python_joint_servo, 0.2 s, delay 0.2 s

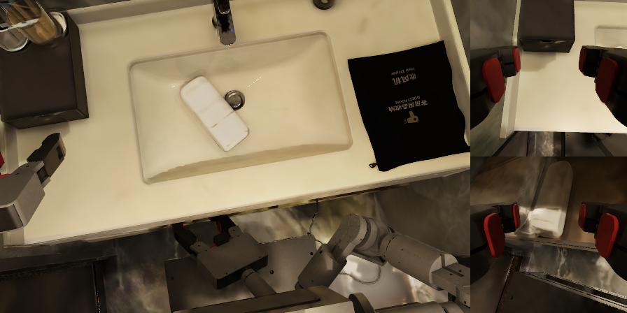R joints -68 107 124 70 -21 -81 -30, 304 128 114, 63 45 -63, 22 -88 -42, 106. L joints 89 -108 -53 -100 -37 -64 -139, 463 400 650, 58 -1 -81, -1 -100 0, 106. Camera 214 7 1536, 18 -3 -98, -17 -99 0
right.servo_j([-1.179, 1.869, 2.170, 1.223, -0.369, -1.422, -0.524])
right.gripper.move(0.106)
left.servo_j([1.549, -1.890, -0.933, -1.749, -0.645, -1.125, -2.432])
left.gripper.move(0.106)

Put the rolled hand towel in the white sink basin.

right.servo_j([-1.181, 1.894, 2.184, 1.148, -0.345, -1.365, -0.551])
